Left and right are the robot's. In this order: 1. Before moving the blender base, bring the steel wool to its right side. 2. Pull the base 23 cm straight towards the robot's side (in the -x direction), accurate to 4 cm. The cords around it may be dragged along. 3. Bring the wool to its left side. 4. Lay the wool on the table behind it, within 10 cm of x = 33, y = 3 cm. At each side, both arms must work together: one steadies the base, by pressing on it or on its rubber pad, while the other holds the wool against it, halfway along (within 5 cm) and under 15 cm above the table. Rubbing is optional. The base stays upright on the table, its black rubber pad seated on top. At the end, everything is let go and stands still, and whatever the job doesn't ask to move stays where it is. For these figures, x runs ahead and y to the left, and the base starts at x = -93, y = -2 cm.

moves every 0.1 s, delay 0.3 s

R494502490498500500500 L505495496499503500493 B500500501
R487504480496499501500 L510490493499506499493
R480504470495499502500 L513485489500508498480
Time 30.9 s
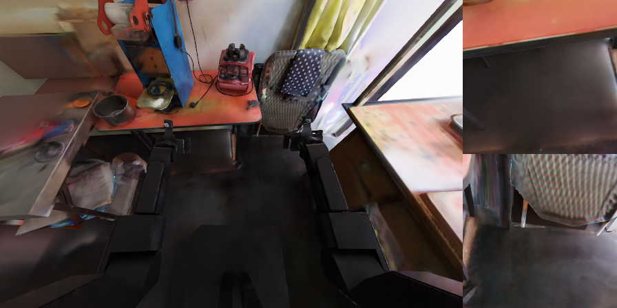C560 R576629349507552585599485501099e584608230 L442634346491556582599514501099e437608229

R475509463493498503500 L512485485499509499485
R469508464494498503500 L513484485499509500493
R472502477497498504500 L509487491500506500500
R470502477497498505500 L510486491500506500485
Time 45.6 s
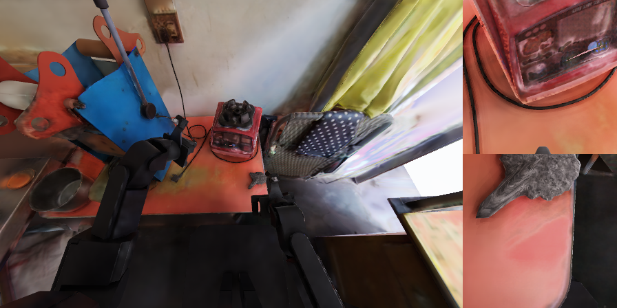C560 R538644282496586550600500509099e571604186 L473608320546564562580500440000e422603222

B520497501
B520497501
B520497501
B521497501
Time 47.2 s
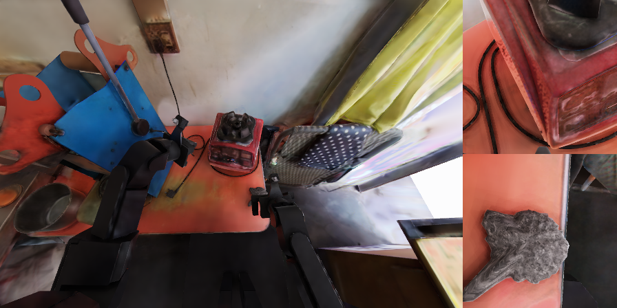C560 R538644282496586550600500509099e571604186 L473608320546564562580500440000e422603222

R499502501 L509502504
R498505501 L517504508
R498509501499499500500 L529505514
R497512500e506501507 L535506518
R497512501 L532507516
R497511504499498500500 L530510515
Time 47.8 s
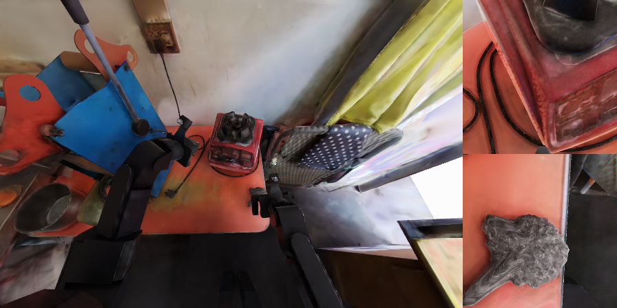C560 R538644283496586551600499509099e571604187 L476609321545565562580501440000e424604224

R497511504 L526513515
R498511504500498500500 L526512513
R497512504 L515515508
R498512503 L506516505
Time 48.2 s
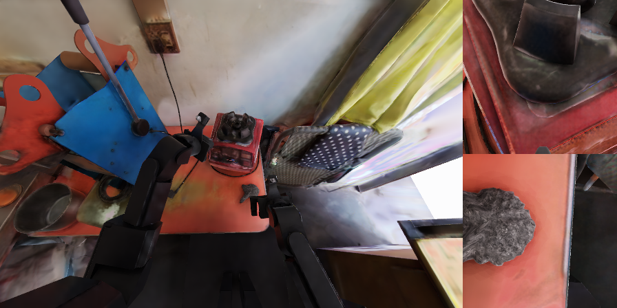C560 R537647283495586550599500510099e572604188 L487612327545564562580501440000e432607230

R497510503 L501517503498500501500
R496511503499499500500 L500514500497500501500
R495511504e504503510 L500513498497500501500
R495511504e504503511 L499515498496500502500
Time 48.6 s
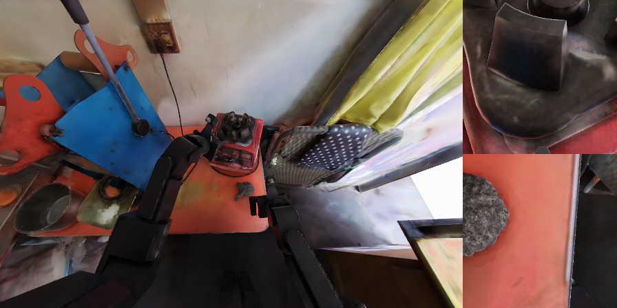C560 R537650284495586551599499511099e573605189 L492617329546563562580500440000e436608232

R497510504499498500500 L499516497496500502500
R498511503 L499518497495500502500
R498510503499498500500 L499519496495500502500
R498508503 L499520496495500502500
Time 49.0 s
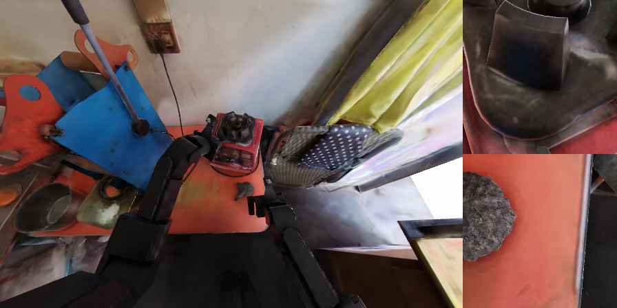C560 R536653284494586550599500513099e574605191 L492617330546563563580500440000e436608232

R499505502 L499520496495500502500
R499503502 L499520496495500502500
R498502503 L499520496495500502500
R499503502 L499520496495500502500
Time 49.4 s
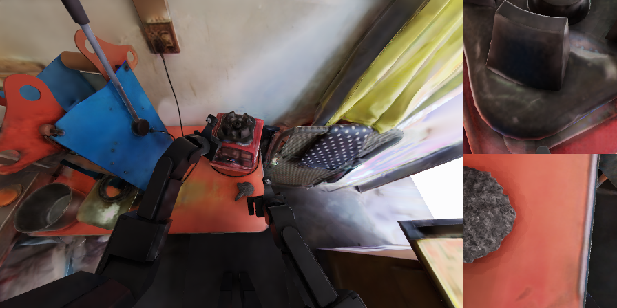C560 R536656285493587550599500514099e574606192 L492617330547563563580500440000e436608232

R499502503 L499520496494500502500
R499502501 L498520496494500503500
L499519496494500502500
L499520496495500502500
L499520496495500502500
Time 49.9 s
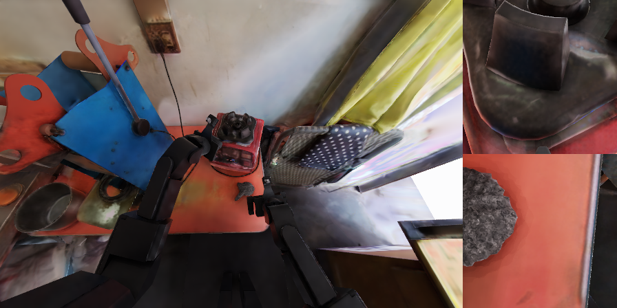C560 R536656285493587549599500514099e574606193 L493617330547563562580500440000e436608232

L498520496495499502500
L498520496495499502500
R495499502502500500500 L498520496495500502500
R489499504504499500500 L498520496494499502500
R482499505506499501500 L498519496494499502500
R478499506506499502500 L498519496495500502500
